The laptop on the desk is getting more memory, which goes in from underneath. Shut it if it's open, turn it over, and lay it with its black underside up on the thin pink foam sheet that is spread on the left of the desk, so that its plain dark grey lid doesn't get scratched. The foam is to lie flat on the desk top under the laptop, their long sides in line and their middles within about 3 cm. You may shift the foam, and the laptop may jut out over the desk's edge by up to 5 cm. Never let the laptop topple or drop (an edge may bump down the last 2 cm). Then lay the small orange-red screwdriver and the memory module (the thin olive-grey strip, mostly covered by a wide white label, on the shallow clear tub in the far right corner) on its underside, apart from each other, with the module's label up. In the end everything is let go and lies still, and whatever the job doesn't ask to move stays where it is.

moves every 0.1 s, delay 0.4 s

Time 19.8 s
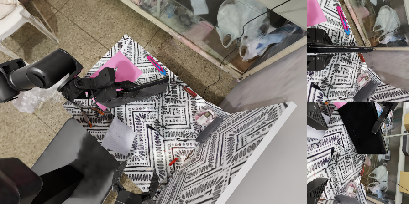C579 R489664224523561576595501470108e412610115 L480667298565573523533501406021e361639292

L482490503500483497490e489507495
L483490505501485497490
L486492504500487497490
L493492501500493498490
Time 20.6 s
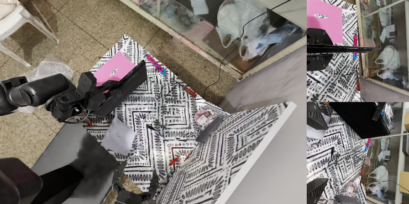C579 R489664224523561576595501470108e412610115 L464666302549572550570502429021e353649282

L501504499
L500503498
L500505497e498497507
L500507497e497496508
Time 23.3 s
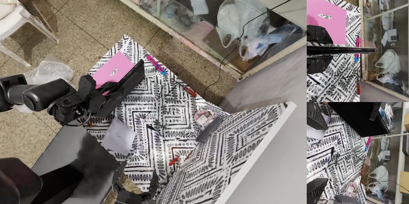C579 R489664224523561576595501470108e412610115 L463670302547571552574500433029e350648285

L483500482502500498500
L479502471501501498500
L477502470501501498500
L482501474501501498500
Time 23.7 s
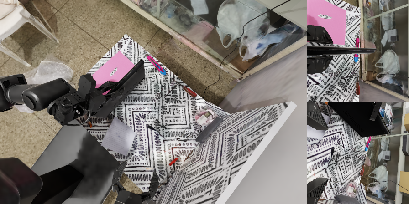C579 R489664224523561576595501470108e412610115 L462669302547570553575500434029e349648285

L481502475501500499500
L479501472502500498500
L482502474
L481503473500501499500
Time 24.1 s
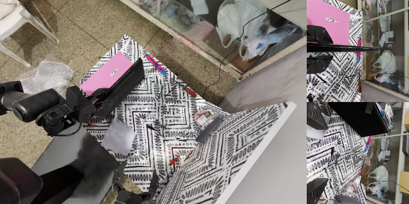C579 R489664224523561576595501470108e412610115 L454669293549567555575500434029e341652281

L478501473501501498500
L481503474
L484501478500501499500e482507471
L484500479501500498500e480507465
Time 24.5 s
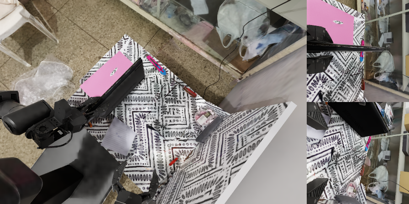C579 R489664224523561576595501470108e412610115 L446669284550564558575501434029e334656273

L489503483499500499470
L496502492499501500470
L500500497499501500479
L500501497499500500479
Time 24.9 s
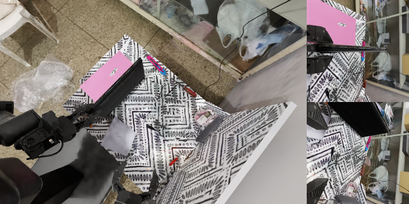C579 R489664224523561576595501470108e412610115 L438669276552561560575501434029e326658265

L500501497499500500479
L496500500497500498490
L492500504495501495490
L487501509492501492490e464494493
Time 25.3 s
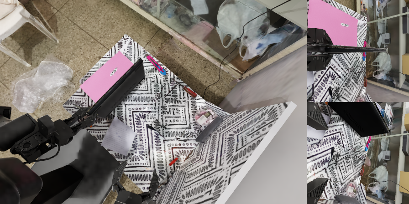C579 R489664224523561576595501470108e412610115 L436669274552561559575500434021e323658261

L484502512491500490490e456490490
L480504515489499489490
L479505516488500488490
L479507516488500488490
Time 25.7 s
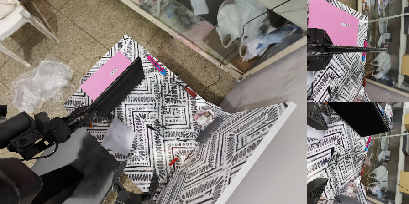C579 R489664224523561576595501470108e412610115 L434669276556561556574494433021e317657262

L479508516489500488490
L479510516489500487490
L480511516489500487490
L481513516489500488490e472475497
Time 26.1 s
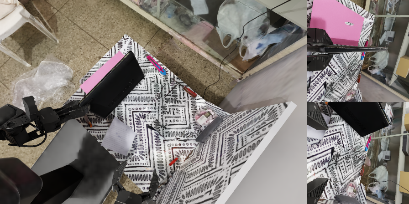C579 R489664224523561576595501470108e412610115 L427670283566559547571471437021e298650262

L481513516490500488490e478478496
L481515517490500488490
L482516517490500488490
L484517516491499488490
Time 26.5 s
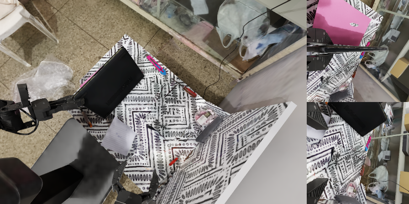C579 R489664224523561576595501470108e412610115 L419675289577553537564447444022e282638265

L485518516491499487490
L486519515490499488490
L487520515491500488490
L489520514491500487490
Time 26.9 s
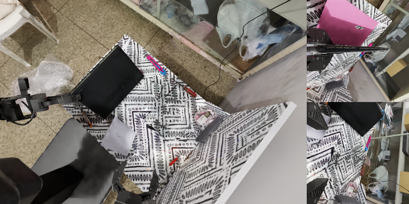C579 R489664224523561576595501470108e412610115 L411682295586543528552428454021e275631264

L490521514491499488490
L492522513491499488490e513517492
L493523512491500487490e517520493
L495520512492500489490
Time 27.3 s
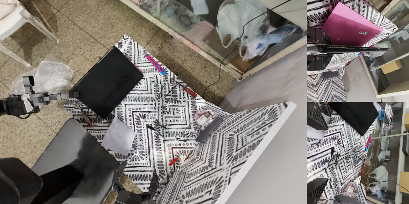C579 R489664224523561576595501470108e412610115 L406691299592531522537413468021e275631263

L496517510493499491490
L498515508494499492490
L499513508495499493490
L500507507498499496490
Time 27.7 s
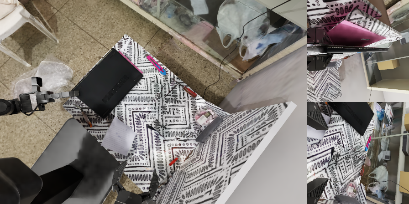C579 R489664224523561576595501470108e412610115 L402701302597517518520404483021e280638260

L500506507498499497490
L500506506497500496490
L500506506498500496490
L500505506499499497490
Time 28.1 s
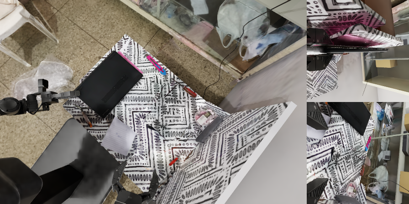C579 R489664224523561576595501470108e412610115 L401707303598508517510401492021e286643261

L501504505499499498490
L501503505498499498490
L501504505498500497490
L501504505499500497490
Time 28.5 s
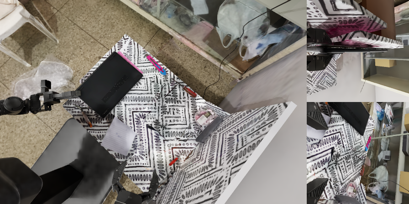C579 R489664224523561576595501470108e412610115 L400710304598504517505400496021e290645261

L501503505
L501501504
L501500504
L501500504
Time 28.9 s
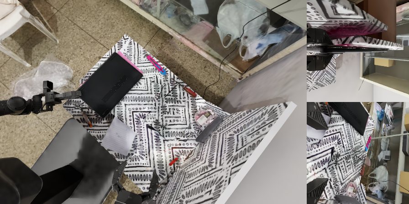C579 R489664224523561576595501470108e412610115 L400712304599501517501400499021e292647262

L501500504
L501499504
L501499504
L501500504
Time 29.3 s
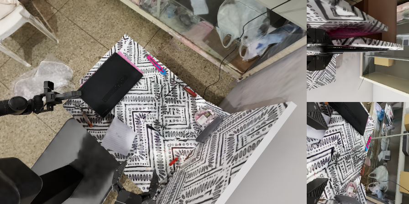C579 R489664224523561576595501470108e412610115 L400713304599500517500400500021e294648262

L501500504
L501499504
L501499503
L501500503
L501500503
L501499503
L498499505
L495500507
L493500508
L491500510
L492500509500499500516
L495500507500498500516
L497500505500499500513
L499500500500500500506
hold
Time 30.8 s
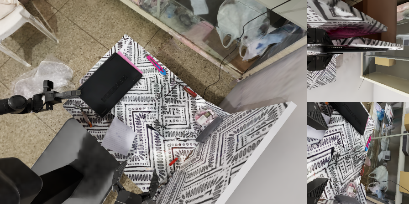C579 R489664224523561576595501470108e412610115 L399713305599500516500400500021e294648263

hold
hold
hold
L505500492500495500500
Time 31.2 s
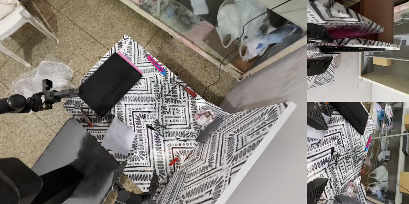C579 R489664224523561576595501470108e412610115 L398713307598500518500400500035e293648262

L511500484500490500500
L518500473499487499500
L521500473499484500500
L523499476499482500500
L522499479499484499500
L514500487499490499500
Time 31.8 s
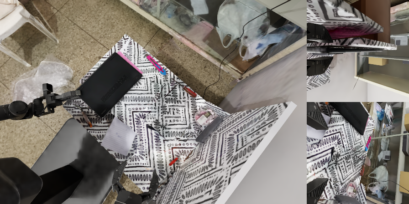C579 R489664224523561576595501470108e412610115 L401713304596500528500400499035e294649255

L511501491499492500500
L510502491499491501500
L512501488499492500500
L509502491499493500500
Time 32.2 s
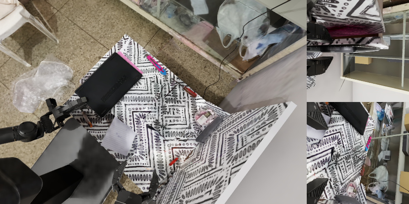C579 R489664224523561576595501470108e412610115 L409712295587499549500400499035e302653238

L506502494500495500500
L506501494500497500500e508503502
L505502495499497500500e506503506
L508499495500498499500
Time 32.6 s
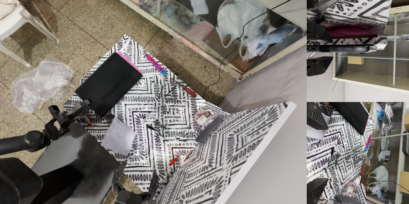C579 R489664224523561576595501470108e412610115 L413712292581500559500400500035e308654231

L507499495500497500500
L506500496500497500500
L506500496500497500500e508503504
L504501498e503503509
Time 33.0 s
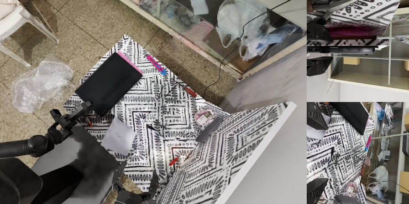C579 R489664224523561576595501470108e412610115 L415713290577500564500400500035e312655229

L506498497
hold
hold
hold
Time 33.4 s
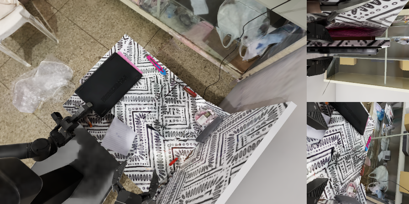C579 R489664224523561576595501470108e412610115 L416713289574501568501400500035e315656228

L503500503
L506500506
L508500508
L508500507e504504513
L506500504e502503513
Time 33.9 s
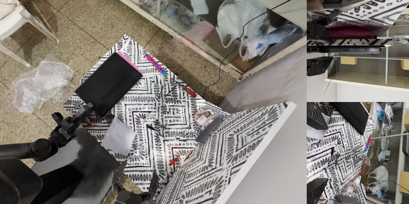C579 R489664224523561576595501470108e412610115 L417713289574500567500400500035e316656230

L504497501501501499464
L503496501501501499464
L503497501500501499473
L502500501500500500480
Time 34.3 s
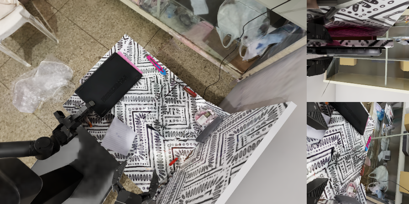C579 R489664224523561576595501470108e412610115 L419714291574501568501400501036e317657233

L502500501500500500480
L502500501500500500480
L503500503
L505500505
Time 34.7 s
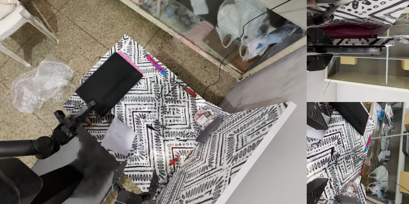C579 R489664224523561576595501470108e412610115 L420713291574500567500400500021e317657234

L505500505
L505500506
L505500506e502502512
L505500507e502502514
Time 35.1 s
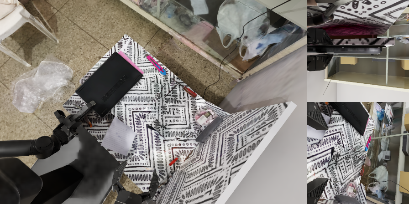C579 R489664224523561576595501470108e412610115 L420713292574500567500400499021e317658234

L504500504
L502500503
L501500502
L501500502
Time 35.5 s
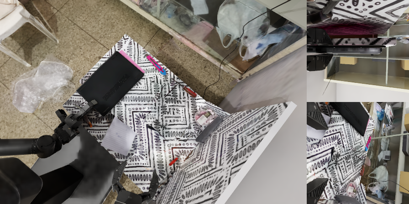C579 R489664224523561576595501470108e412610115 L422713293574500567500400500021e319658236

L500500502
L500500502
L501500502
L501500502
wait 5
L500500502500500500514
L500500502500500500513
L500500501500500500510
L500499501500500500505
hold
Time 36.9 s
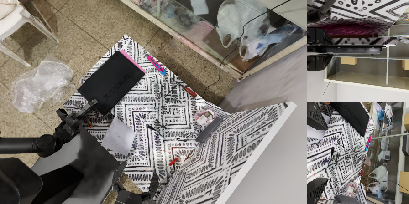C579 R489664224523561576595501470108e412610115 L422713294574500567500400500021e319658238

hold
hold
hold
L493500495500499500500
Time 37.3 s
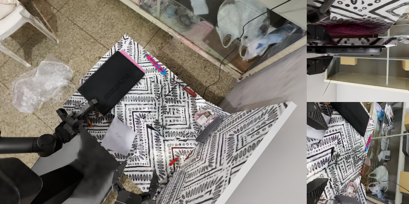C579 R489664224523561576595501470108e412610115 L423713294574500567500400500032e319658238

L485500490500497500500
L480501485499496500500
L479501483499496500500
L481501485499497500500
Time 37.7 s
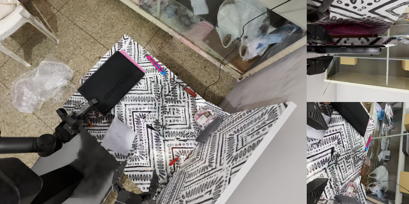C579 R489664224523561576595501470108e412610115 L422712294574500567500400500032e318658238

L483502487499497501500e492497495
L490502492500498501467e495499500
L499501494500501500467
L501500498499501500477
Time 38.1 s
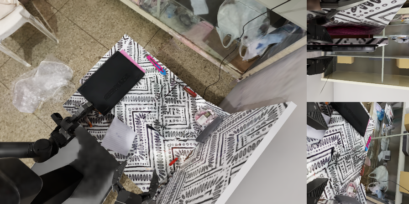C579 R489664224523561576595501470108e412610115 L415712289571499571500400499032e315657234

L501500499500500500495
L501500498
L501501498
hold
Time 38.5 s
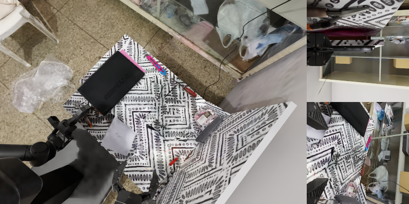C579 R489664224523561576595501470108e412610115 L411712287569500572500400500003e314656233

L504500505
L509500510
L511500513
L511500512
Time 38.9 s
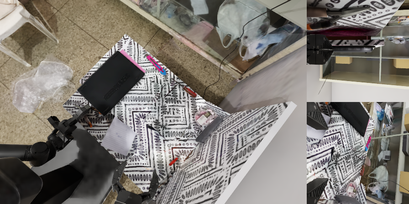C579 R489664224523561576595501470108e412610115 L411712287569500572500400499000e314657233

L507500509
L507500509
L507500509e504503512
L508500511e505503514
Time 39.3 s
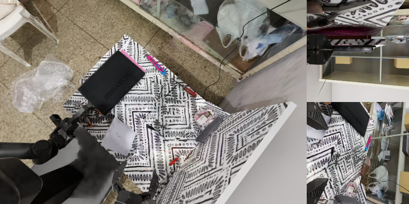C579 R489664224523561576595501470108e412610115 L414712290569500572500400499000e316657235

L506499507
L504499506
L504499506
L504499507
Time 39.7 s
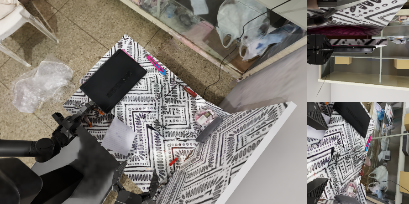C579 R489664224523561576595501470108e412610115 L417712292569500572500400500000e318658237

L505499507
L505499507e503502510
L505499506e503501511
L503499504
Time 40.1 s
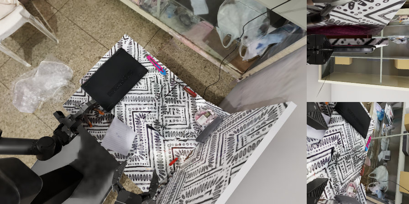C579 R489664224523561576595501470108e412610115 L418713294569500572500400500000e319659239

L502499503
L501499503
L501499503
L501499503
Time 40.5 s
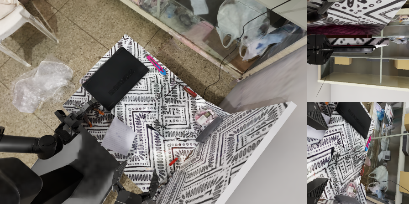C579 R489664224523561576595501470108e412610115 L420713296569500572500400500000e320659242

L501499503
L501499503
L501499503
L501499502
L501499502
L501499503
L501499502
L501499502
R505505499498504500460 L493497493
R509511499495508500460 L485495485
R511514502494510500460e521507499 L475491482498500501500
R513515503494512500460e527511500 L470487484497501502500
R507512501495507500460 L478489490
